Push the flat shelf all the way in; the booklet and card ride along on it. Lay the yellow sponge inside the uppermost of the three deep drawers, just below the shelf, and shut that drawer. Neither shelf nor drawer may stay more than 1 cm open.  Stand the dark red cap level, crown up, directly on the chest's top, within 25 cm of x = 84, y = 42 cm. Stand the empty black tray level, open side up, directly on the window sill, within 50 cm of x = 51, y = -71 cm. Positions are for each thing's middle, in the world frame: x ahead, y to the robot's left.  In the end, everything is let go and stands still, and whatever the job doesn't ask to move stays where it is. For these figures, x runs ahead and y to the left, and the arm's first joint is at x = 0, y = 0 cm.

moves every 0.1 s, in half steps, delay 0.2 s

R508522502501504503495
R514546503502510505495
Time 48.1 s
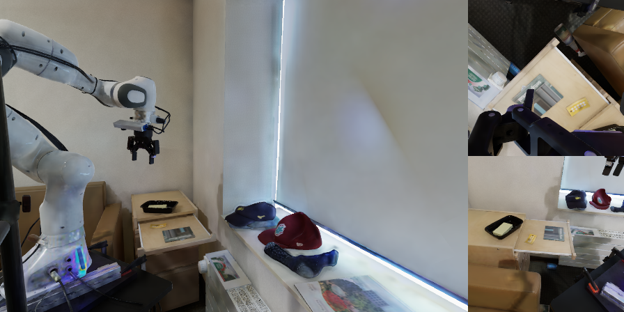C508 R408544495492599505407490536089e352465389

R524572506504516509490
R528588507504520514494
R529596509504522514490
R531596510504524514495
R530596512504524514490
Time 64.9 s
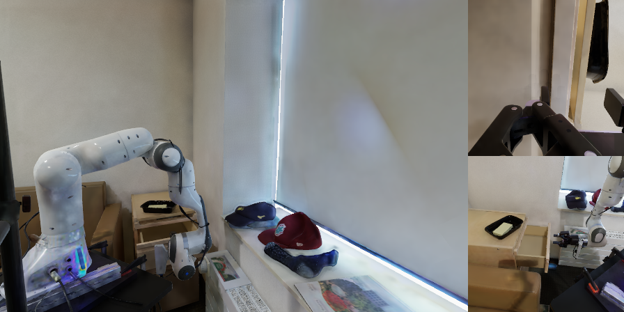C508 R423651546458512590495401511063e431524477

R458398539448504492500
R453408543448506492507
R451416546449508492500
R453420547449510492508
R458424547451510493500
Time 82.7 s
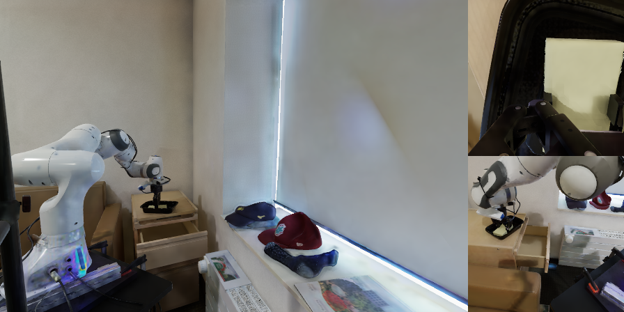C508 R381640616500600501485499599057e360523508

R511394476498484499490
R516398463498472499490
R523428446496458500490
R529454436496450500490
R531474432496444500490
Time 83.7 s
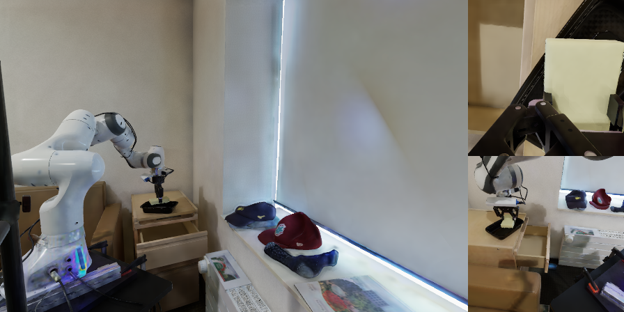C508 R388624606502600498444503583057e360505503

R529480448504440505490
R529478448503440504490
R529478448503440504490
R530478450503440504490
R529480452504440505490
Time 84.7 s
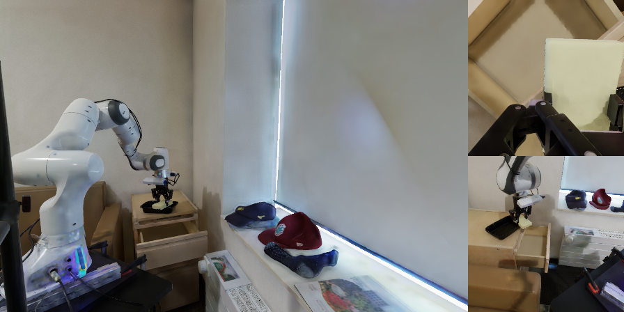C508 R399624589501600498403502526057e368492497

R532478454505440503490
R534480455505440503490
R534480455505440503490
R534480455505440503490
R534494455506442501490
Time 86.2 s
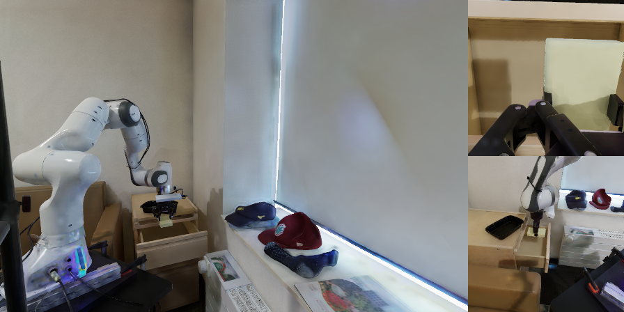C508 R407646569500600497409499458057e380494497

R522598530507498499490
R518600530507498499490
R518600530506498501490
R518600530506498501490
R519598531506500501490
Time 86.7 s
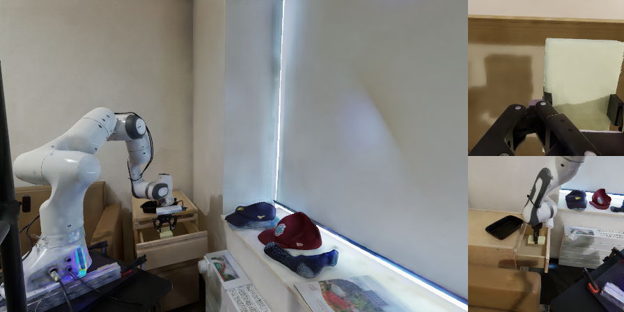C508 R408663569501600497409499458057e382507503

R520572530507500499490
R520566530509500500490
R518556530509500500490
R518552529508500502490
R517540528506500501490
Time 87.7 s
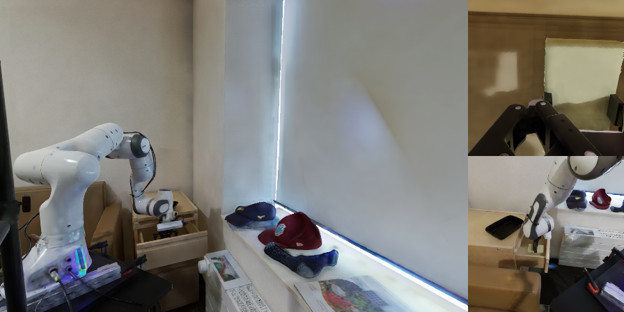C508 R409684570501600497410500457057e384526507

R516520520506500501490
R516522520506500501490
R516522520506500501490
R514518519506500501523
R514512519506500501523
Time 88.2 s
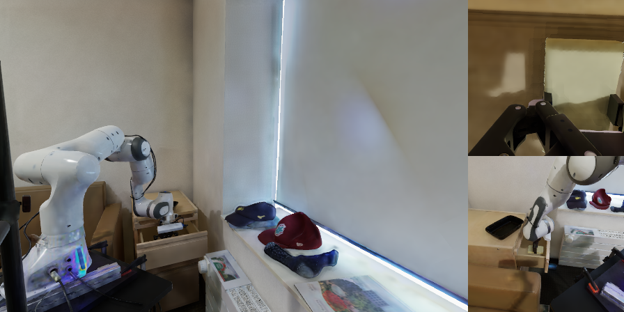C508 R409687570501600497410500457057e384529507

R514506519506500501523
R514504519506500501515
R514502519506500501505
R515502515506500501500
R510504510
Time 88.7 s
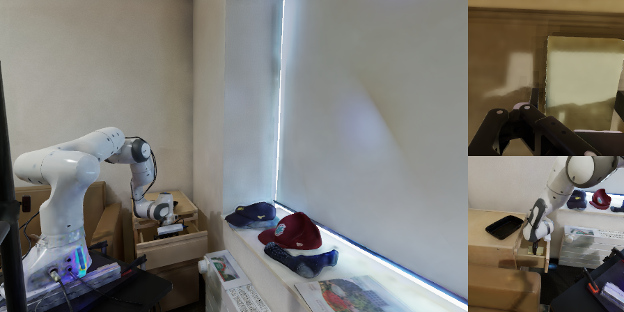C508 R409688572501600498410500457080e385531507

R504504505
hold
R496500500
R496498500
hold
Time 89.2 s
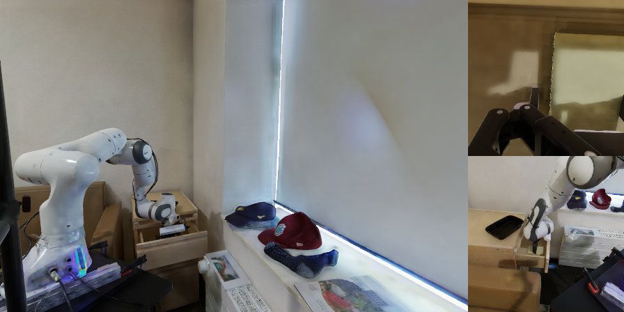C508 R411689573500600500410500457080e386532507

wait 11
R502498497
R502498497
hold
hold
hold
hold
hold
R499474497
R500450496
R500422496
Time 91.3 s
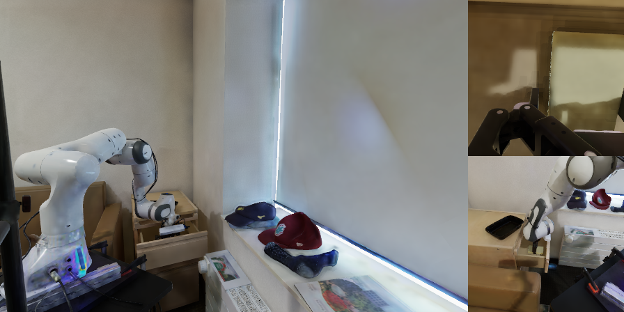C508 R411688573500600500410501457080e386530507

R501404494
R499394490
R497392485
R495394481
R494394478
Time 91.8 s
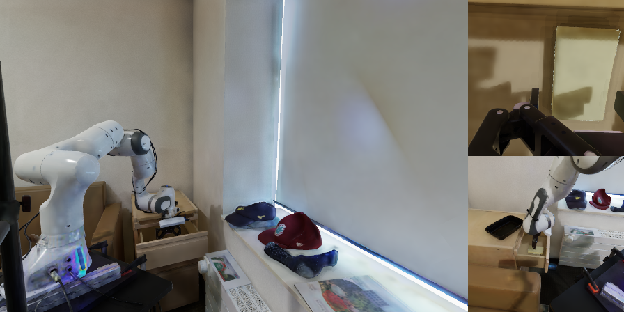C508 R412674574501600502410502457080e385519506

R497396473
R499396470495500504500
R504408452500500509500
R508418436502500513500
R514440416506500517500
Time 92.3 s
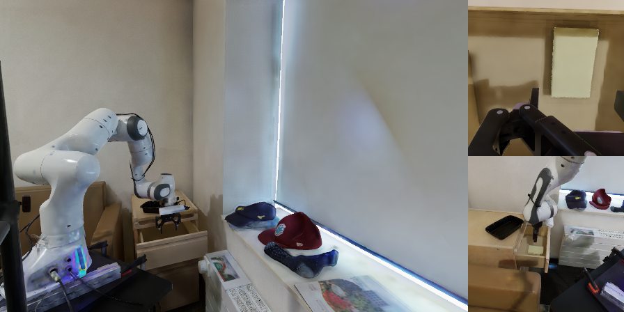C508 R412656572501600502409502458080e386503500

R519458408512502520500
R522472407517502523500
R524480408518502521500
R523482412520502522500
R523482417521502521500e621474405
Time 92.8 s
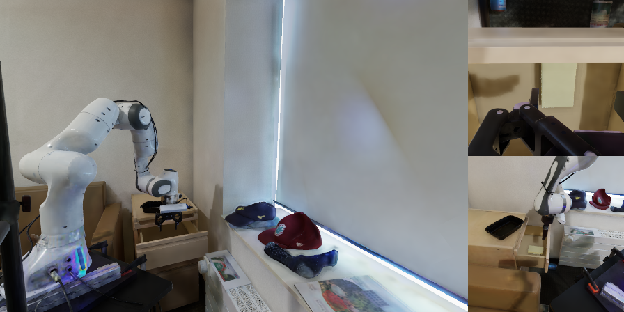C508 R416650555490599507408494461080e397492490

R523492426523502524500
R524502431527504526500
R521528454529506530500
R517556477531506531500
R511580509534508530500
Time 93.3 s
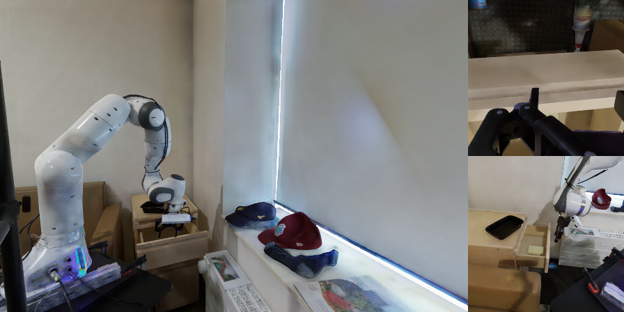C508 R420650536476595518409484462080e419492474

R507596533534508530500
R508602552535510528500
R513604562535510528500
R517602569534510526500
R519598568534510526500
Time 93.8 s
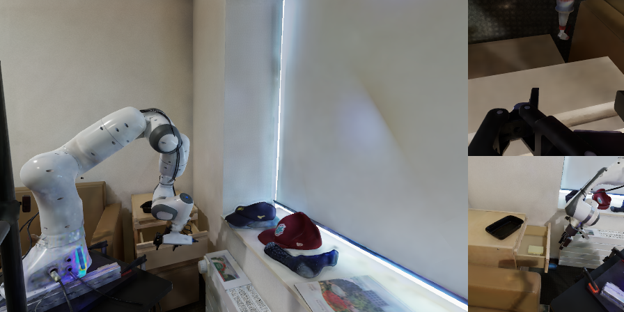C508 R418665530459586531412472462080e439510459

R516574578528510520500
R513552587524508515500
R510528593518506508500
R508510593514502503500
R502500599511502501500
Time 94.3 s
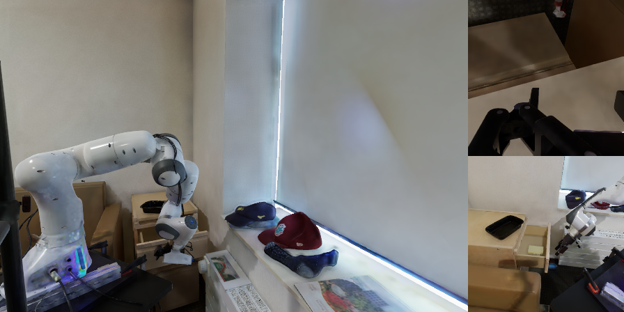C508 R415679537451577542414466463080e446531453

R497500604507500499500
R493502612
R490504618
R485504626504506500500
R481502633504506500500
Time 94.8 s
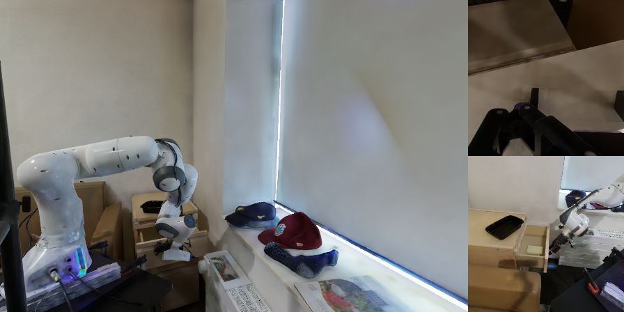C508 R410679549450576543415467460080e444536459

R480502635506508501500
R480502635506508501500
R480502635506508501500
R480500635506508501500
R493500608505508503500
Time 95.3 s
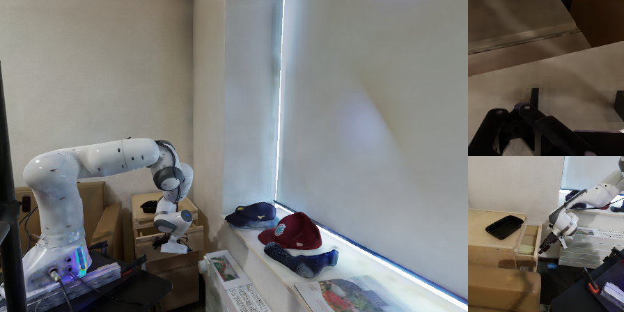C508 R403679565450576542415467459080e438538471

R496500603505508503500
R498500595505508503500
R503498586504508505500
R506498581504508505500
R507498577504508505500
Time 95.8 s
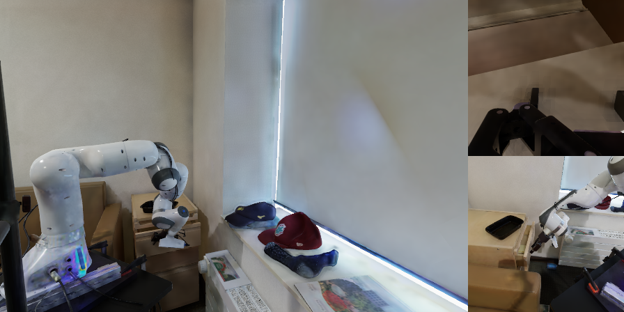C508 R397679577451576542415468459080e432541479

R512498566505508503500
R513498562505508503500
R514498558504508505500
R514498558504508505500e477518521
R514498558504508505500e476518523
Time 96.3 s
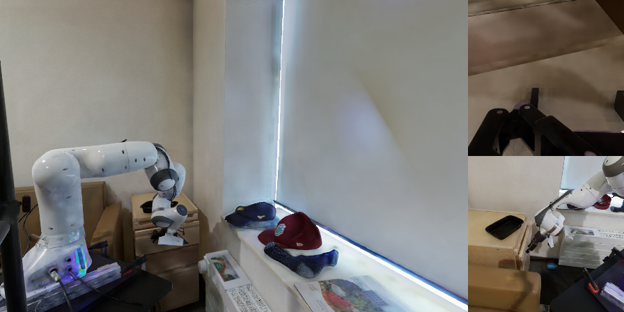C508 R395680582451576543415468459080e428542483

R514498558503506502500
R514498558
R517498553
R520498546
R523498538503506502500
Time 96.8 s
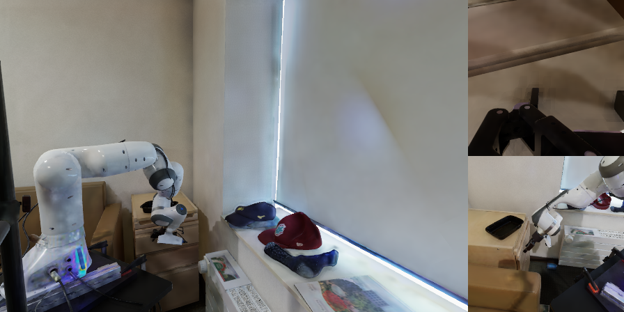C508 R393679586451576543414467460080e425543486

R525500532503506504500
R526500531503506504500
R526500531503506504500
R525500530503506502500
R522498526503506499500
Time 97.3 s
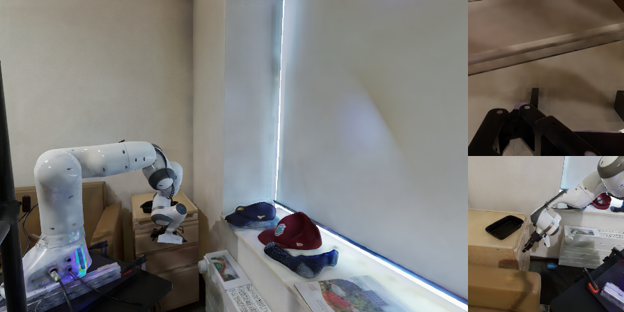C508 R393679588450575543415467460080e424543487

R518498521
R513496521
R510496519
R506494517
R505494516
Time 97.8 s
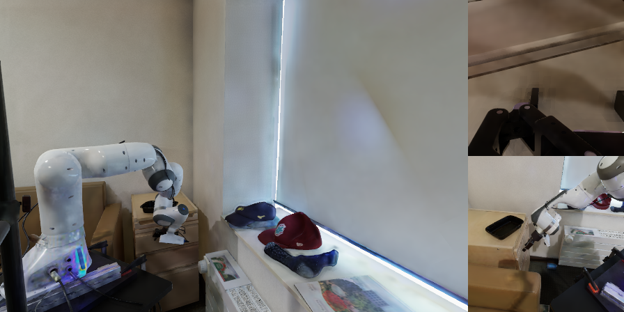C508 R395680589451575544414467461080e424544487

R503494515
R503494515
R510480499500504500500
R519468483498504499500
R527450464494506499500
R533432445492508498500
R534416430489508496500
R530408416487506495500
R523400417484506496493
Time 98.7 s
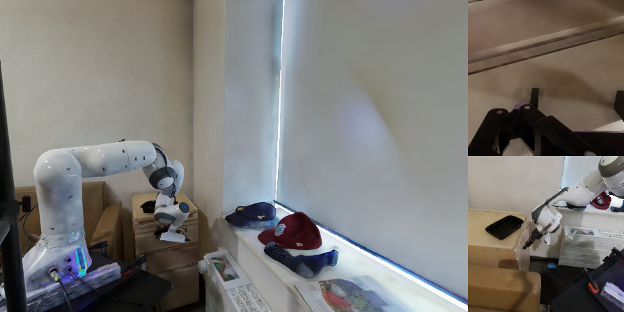C508 R399675588453575545413466465080e426539486

R517396420482506495493
R512394429483506493490
R508396436482506492495
R509398439480506491492
R508400440480506491495
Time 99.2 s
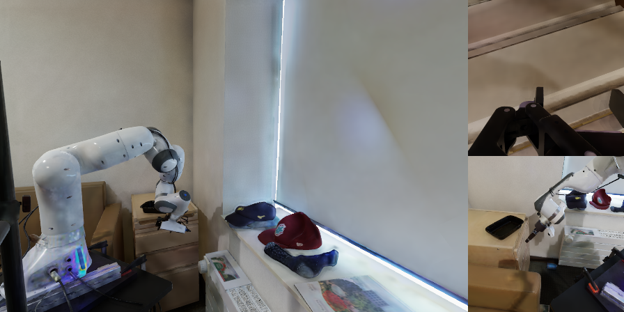C508 R401658584455578543411464472068e426521483

R509402443478506490491
R509402443478506490495
R514404450478506490492
R518404455478508490495
R525410468476510489491
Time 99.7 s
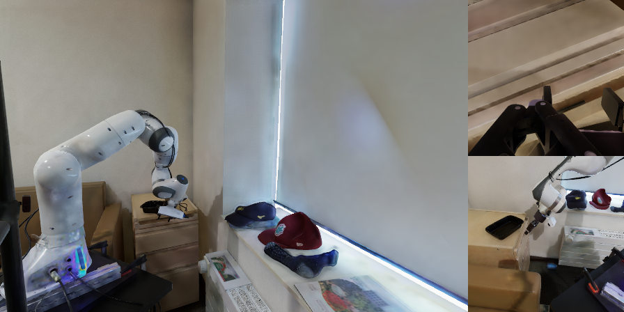C508 R401640585458582540409464479058e419503483

R530416478476510489500
R536430493476510489494
R544442508476510489500
R553460525478510490500
R559478535478510490500
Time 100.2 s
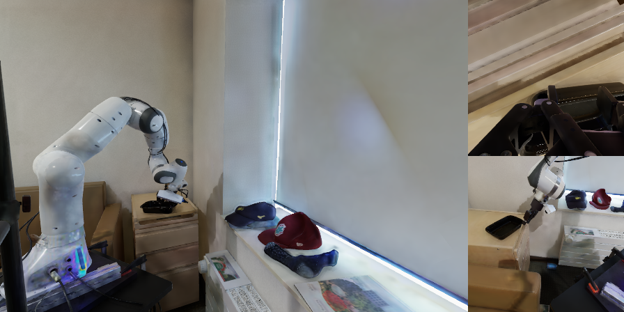C508 R402624590463587534407465489046e407491484

R562496541480510491500
R563510544482508492500
R555522528486506492500
R553532525488504493500
R553536520488504493500
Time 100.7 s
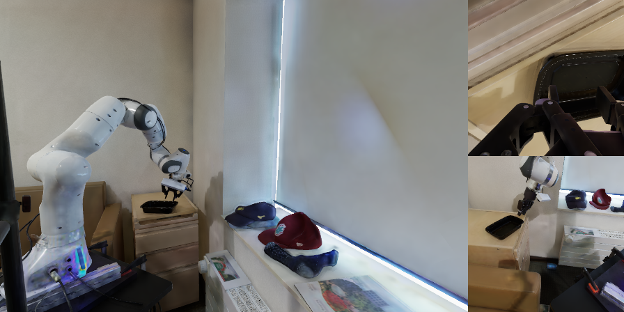C508 R407616602468590529406467498046e400492489

R552534517488504493500
R552532513488504493500
R548530508490504494500
R546530500490502494500
R546528496490502494500
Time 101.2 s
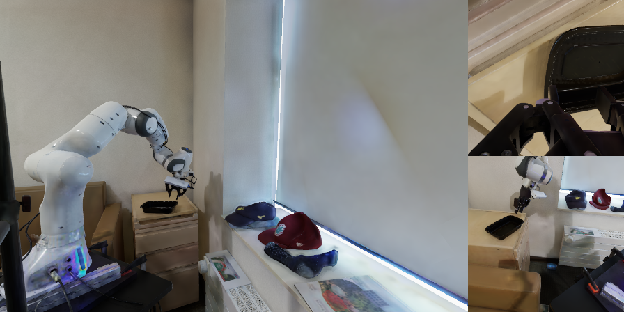C508 R410617609470591527405468501046e399498494

R545528493490502494500
R546528491490502494500
R544528490490502494500
R542530487490502494500
R540530481492502493500
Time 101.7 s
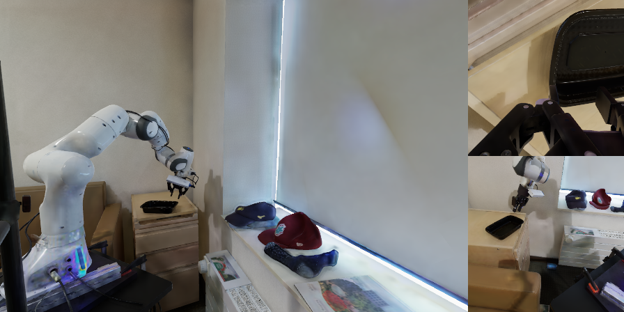C508 R412617613470592526405468503046e399502496

R539530476492500493500
R539530471492500493500
R540528469492500493500
R540528469492500493500
R533524473493500496500
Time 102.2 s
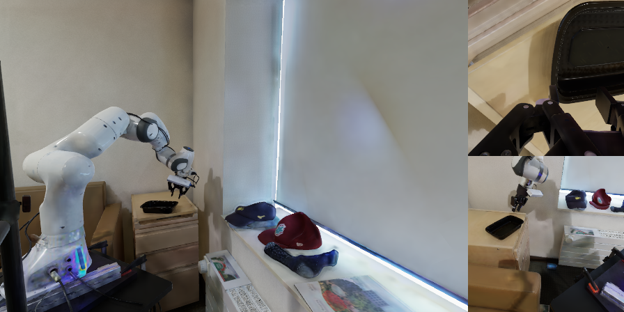C508 R413618614471592525405469503046e399504497

R520514481
R509506489
R502498497
R498496499
R495496502
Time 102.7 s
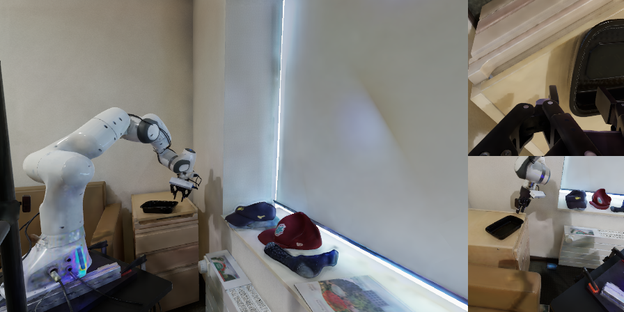C508 R417621611473594522404472504046e400505497

R495496502
R495496502
R497496501
R498496499
hold
hold
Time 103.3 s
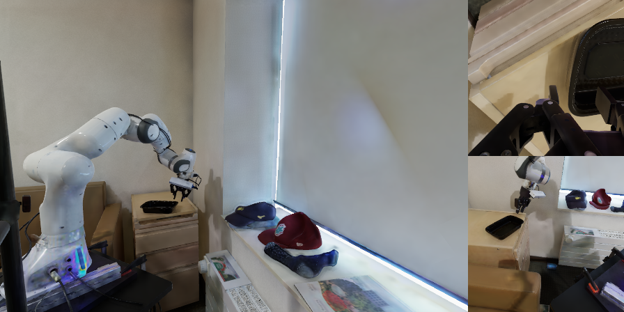C508 R417621611473594522404471504046e400505497

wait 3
R492514502
R486530504
R477550508500502500500
R474564511
R478560515
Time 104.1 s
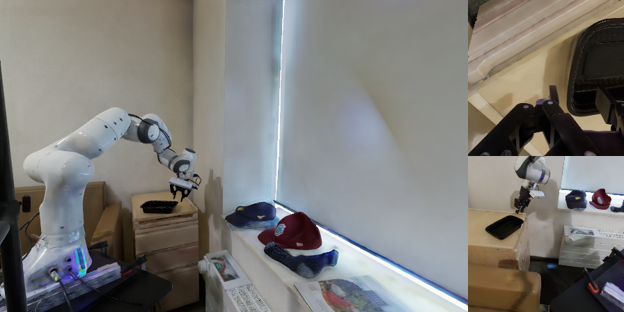C508 R415622611472593522405470504046e400506497

R484556521502504497500
R490548526503504495500
R494542527505504496500
R500534525505504496500
R501532523505504496500
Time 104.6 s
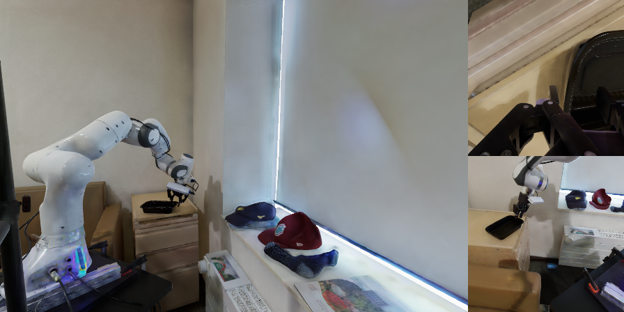C508 R411630611471593520405469505046e399510499

R501530523505504496500
R500530525505502496500
R499528522505502496500
R499528522505502496500
R499528522505502496500
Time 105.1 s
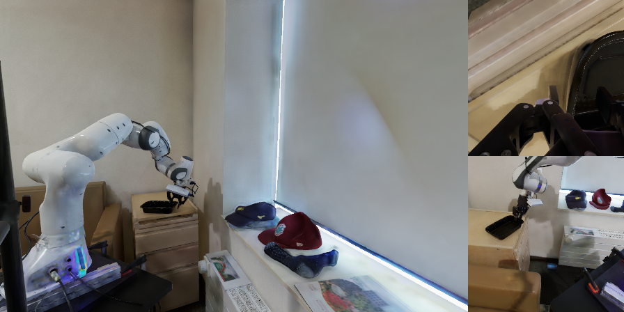C508 R410633611471593520405469505046e399512500

R500526521505502496500
R502524522506502494500
R503520520506502494460
R503516520503502495460
R502514517503502495460
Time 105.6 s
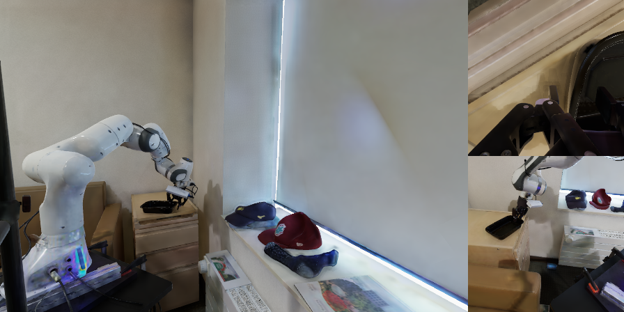C508 R410635612471593521405469505043e399514501

R502514517503502495468
R504514514503502495479
R504512509502502497489
R505512503502502497489
R505512498499500497489
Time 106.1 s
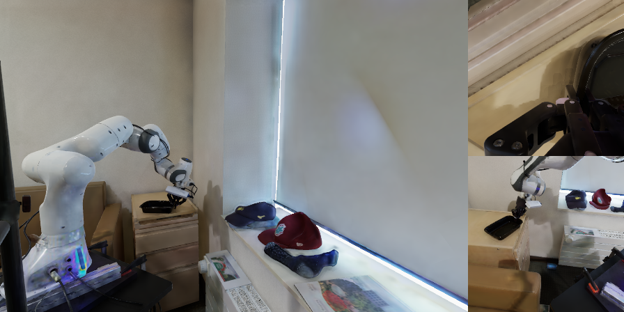C508 R410636615472593522405470505011e398515501

R505512496
R505512496
R506512494
R504512493
R505512491
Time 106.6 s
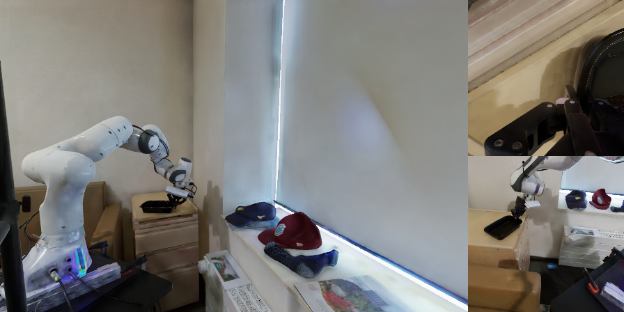C508 R410636615473593523404471505011e398516501

R505512491
R505512491
R505512491
R505512491
R505512491
R505512491
R505512491
R503488490498502499490
R501464489
R488454477498516499490
R470444463497530501490
R452450446497544501490
R440458428496552503490
R435466416496556503490
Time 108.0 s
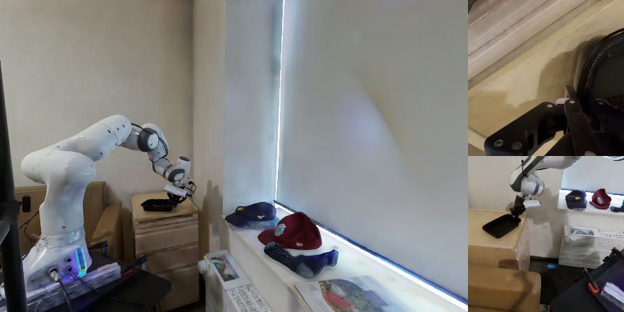C508 R408633617477593527405472516011e395512501

R437472408495556504490
R440472403495558504490
R444472403495558504490
R446470404496558503490
R445470405496558503490
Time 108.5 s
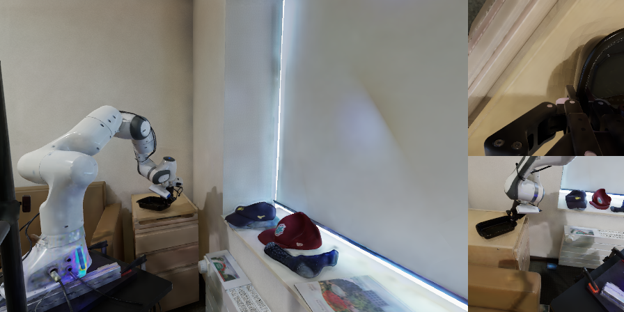C508 R397632609487593534417471548011e385501500

R444472407496558503490
R445474410496558503490
R446474411496560503490
R452476414496556503490
R466476426495544504490
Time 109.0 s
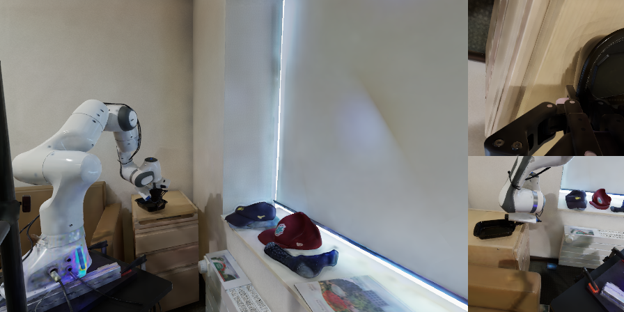C508 R386632600500593537439471574011e371494498

R476490436497532505490
R490500444497526505490
R499508449497520505490
R504512456495514504490
R504514463496510503490
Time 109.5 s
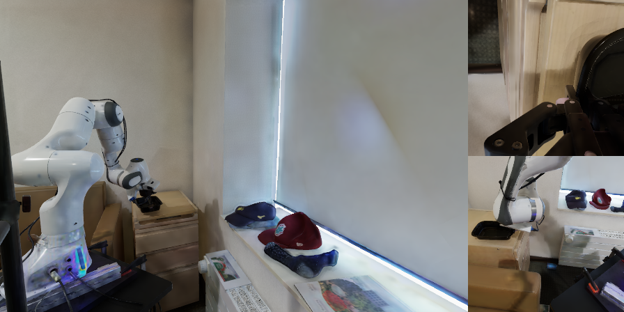C508 R379632594507593536455470584011e359492496

R505516471496508503490
R504516472498506503490
R503516474
R501518478
R498514478
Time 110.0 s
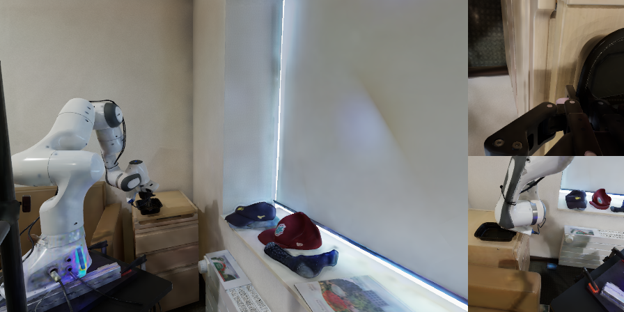C508 R380635592508593536457471586011e358493497

R497510480
R497506480497502505490
R497506480497502505490
R497506480497502505490
R497506480497502505490
R499506481
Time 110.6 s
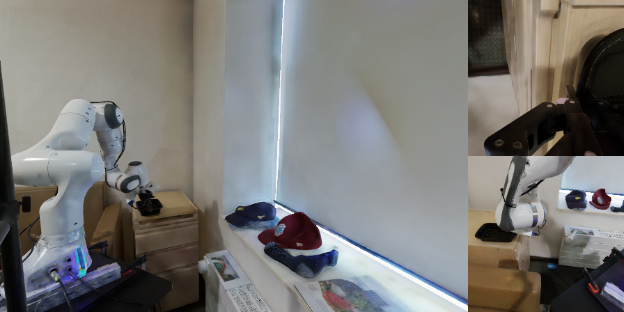C508 R380636591509593536458471586011e358494497

R498506483
R498506483
R498506483
R498506483
R498506483
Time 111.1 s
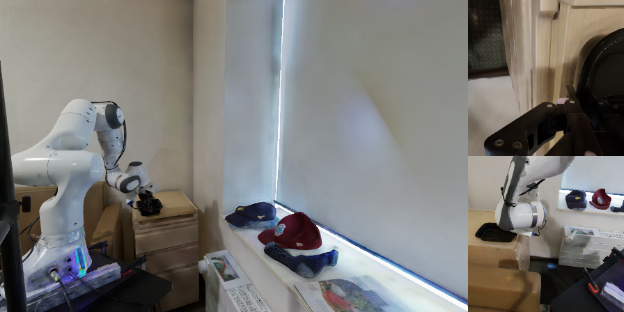C508 R380636591508593537459470586011e359494498

R498506483495498502529
R498506483495498502529
R498506483495498502528
R499500490497498501518
R497494496499500502508
R497490501
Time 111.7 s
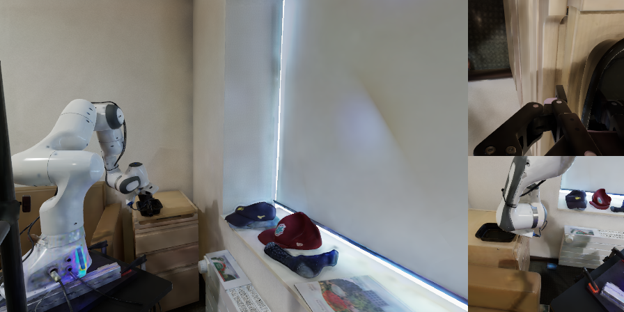C508 R380638589508593535459471587041e359494498

R497490501
R499490502
R499490502
R500492500
R500496500
